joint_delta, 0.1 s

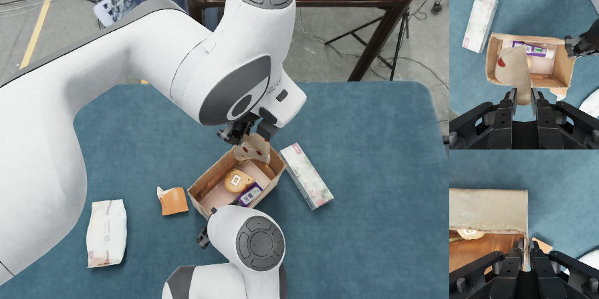R joints 12 -5 27 -158 34 173 93, 378 13 150, 25 24 -94, -75 66 -3, 5. L joints 22 18 -57 -101 16 107 43, 527 -39 321, -4 3 -100, -80 60 5, 20. Camera 249 -23 888, 39 3 -92, 6 -100 -1

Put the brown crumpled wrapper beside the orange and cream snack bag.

R500500500500500500500495 L499503503504499496493499
